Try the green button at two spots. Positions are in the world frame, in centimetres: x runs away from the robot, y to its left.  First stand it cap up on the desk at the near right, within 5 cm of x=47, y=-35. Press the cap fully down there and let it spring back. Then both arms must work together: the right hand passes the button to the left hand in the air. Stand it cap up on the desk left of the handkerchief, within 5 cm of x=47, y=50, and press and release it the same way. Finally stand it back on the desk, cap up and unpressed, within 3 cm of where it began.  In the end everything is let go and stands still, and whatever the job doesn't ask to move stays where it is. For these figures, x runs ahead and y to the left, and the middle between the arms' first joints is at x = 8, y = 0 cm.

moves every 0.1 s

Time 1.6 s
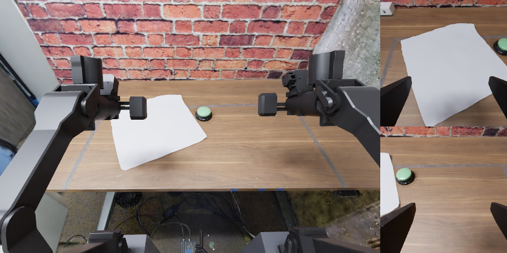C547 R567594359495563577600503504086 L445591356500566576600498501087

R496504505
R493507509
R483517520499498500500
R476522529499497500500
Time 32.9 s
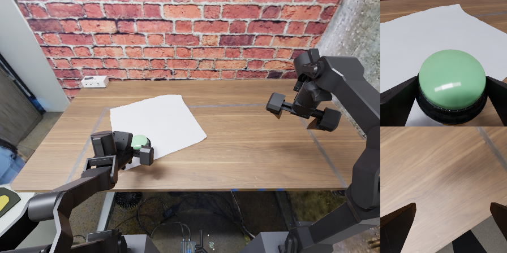C547 R583610354520593532584500445085 L443637355515551585599496484070

L435504505500482500500
L435503505500482500500
L435504505500482500500
L435504505500481500500
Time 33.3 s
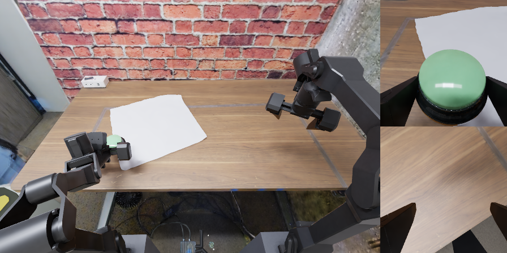C547 R583610354521593532584500445085 L418639357493551586599496510070

L434504505500481500500
L435504505500481500500
L434506505500481500500
L445517504500485500500
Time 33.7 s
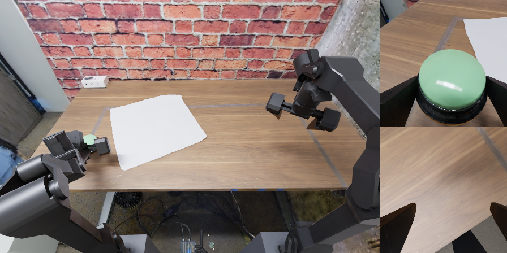C547 R583610354521593532584500445085 L392642359471551581594497535070

L453526503500489500500
L475527502500495500500
L491523501
L499517500
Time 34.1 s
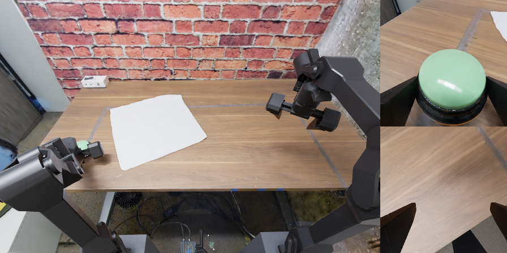C547 R583610354521593532584500445085 L383652360466551579591497542070

L500512499
L500506500
L500503500
hold
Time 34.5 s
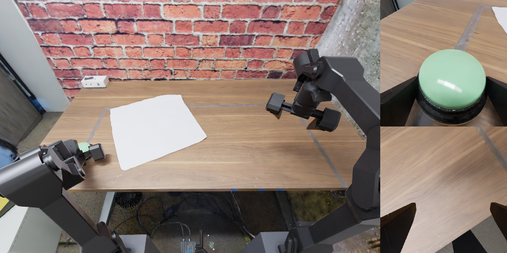C547 R583610354521593532584500445085 L383654360466551579591497542070

hold
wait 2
L500499500500500500516
L500499500500500500516
L500495500497500498509
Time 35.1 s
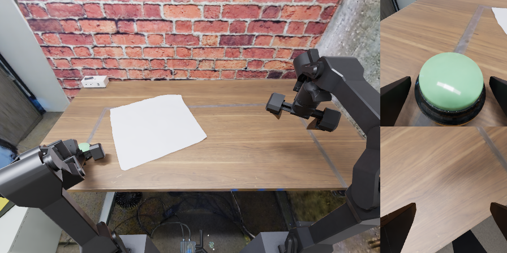C547 R583610354521593532584500445085 L383653360466551579591497542087

L501492500493500497500
L500483501486500495500
L500479501481500492500
L500481499484499493500
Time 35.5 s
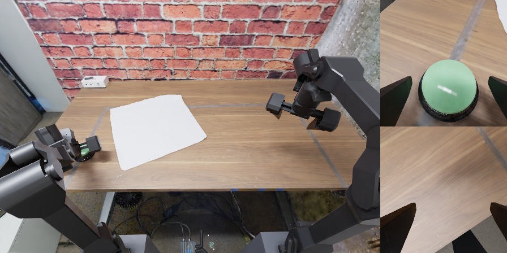C547 R583610354521593532584500445085 L383647361471568567591497542086

L501487499489500495500
L500494499495500498500
L500497500
hold
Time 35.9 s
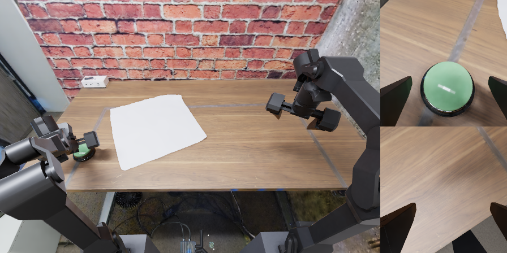C547 R583610354521593532584500445085 L383644361473573562591497542086

hold
hold
L500502500499500500460
L499503501499500500460
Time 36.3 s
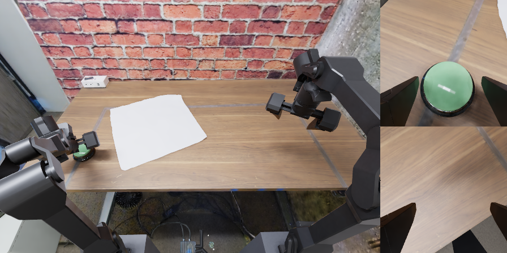C547 R583610354521593532584500445085 L383644361473574562591497542059

L498503503500500500460
L497505504500500499460
L498504504500500499481
L498503502500500500494
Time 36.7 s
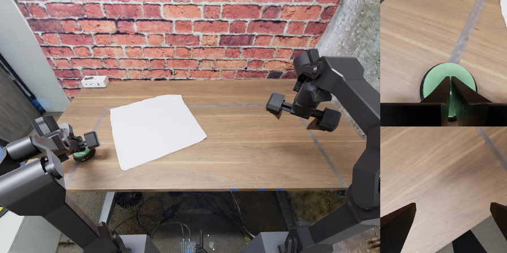C547 R583610354521593532584500445085 L382646362474574562591497542004

L499503501500500500507
L500506501
L500507500
L500507500
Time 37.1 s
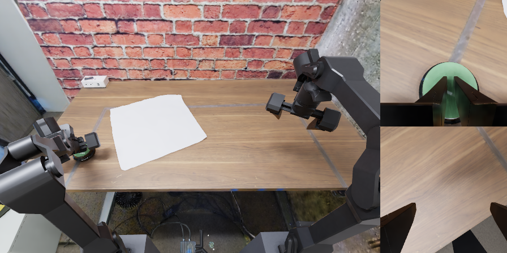C547 R583610354521593532584500445085 L382648362473574562591497542007

L500508500
L501507500
L501506500
L501506499
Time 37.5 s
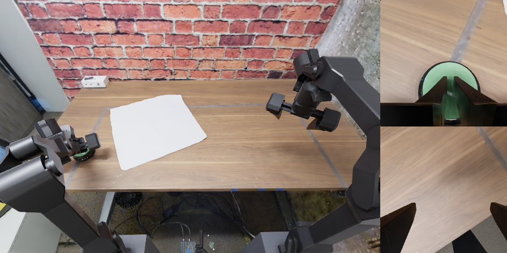C547 R583610354521593532584500445085 L382649363473573563591498542007

L501506498
L500504498
L501506497
L502505498
L501501498
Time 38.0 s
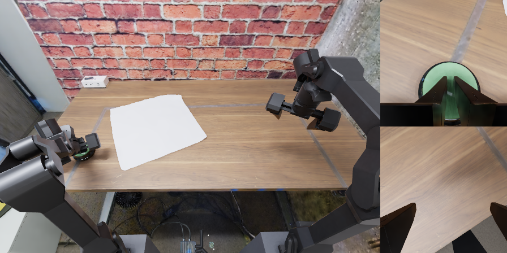C547 R583610354521593532584500445085 L382649363473573563591498542007

L501497498
L501492499
L500489499
L500491500
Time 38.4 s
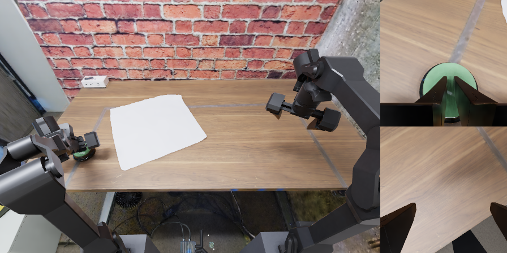C547 R583610354521593532584500445085 L382646362474574562591497542007

L500497500
hold
hold
L500500501503500501540
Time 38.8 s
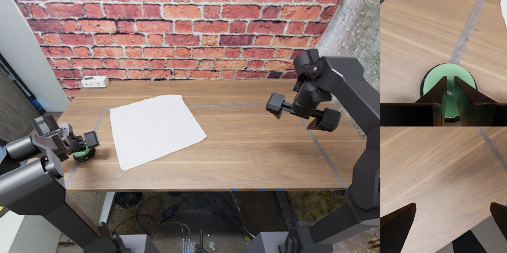C547 R583610354521593532584500445085 L382646362473574562591497542014

L500500501505500502540
L500499502509500504540
L499498502512500505540
L499499502511500505529
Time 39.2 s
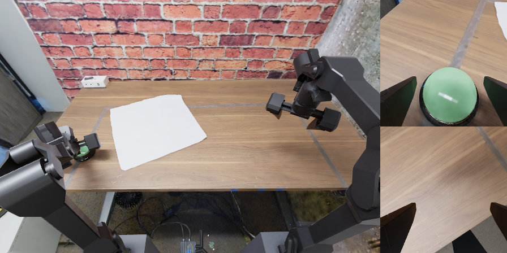C547 R583610354521593532584500445085 L382646363469564571591497542081

L500499501508500503510
L499504501504500502500
L500510500
L501517500
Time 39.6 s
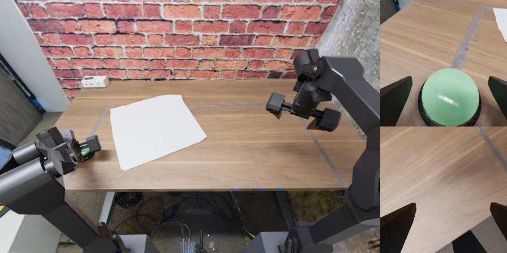C547 R583610354521593532584500445085 L382648363468559574591497542086

L501523500
L500518500
L500512500
L500505500
